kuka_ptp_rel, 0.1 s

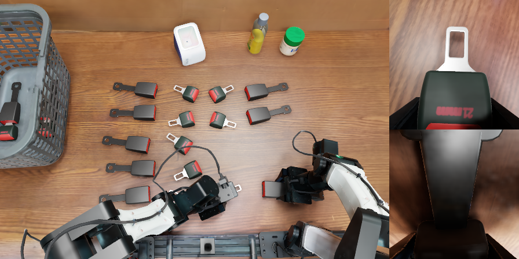R joints -17 79 31 -52 -22 76, 154 -232 17, -3 40 -92, -99 9 7, 49. L joints -60 89 24 15 6 7, 144 -45 14, 22 -61 -76, -94 -34 0, 51. Camera 35 46 888, 35 -3 -94, -4 -100 1

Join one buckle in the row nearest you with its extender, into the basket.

R: PTP_REL {A1 0.18, A2 -6.58, A3 0.17, A4 -1.78, A5 -0.07, A6 0.23}
R: GRIP(29.5)
L: PTP_REL {A1 -0.03, A2 -3.06, A3 0.03, A4 -1.09, A5 -0.03, A6 -0.05}
L: GRIP(29.9)
